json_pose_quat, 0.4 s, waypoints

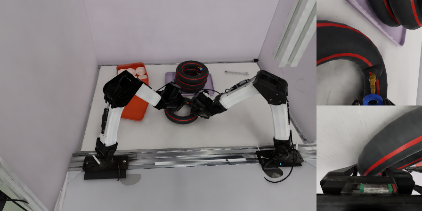R 304 -60 26, 70 14 -70, 16 93 34, 45. L 321 11 69, 54 -59 -60, 16 -63 76, 19. Camera -560 187 939, 71 -3 -71, -4 -100 0
{"right": {"position": [0.304, -0.060, 0.026], "rotation": [0.362, 0.139, 0.912, 0.132], "gripper": 0.045}, "left": {"position": [0.321, 0.011, 0.069], "rotation": [0.388, 0.874, 0.191, 0.222], "gripper": 0.019}}

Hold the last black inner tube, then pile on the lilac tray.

{"right": {"rotation": [0.359, 0.139, 0.915, 0.125], "gripper": 0.034}, "left": {"position": [0.325, 0.005, 0.063], "rotation": [0.386, 0.862, 0.220, 0.244], "gripper": 0.015}}
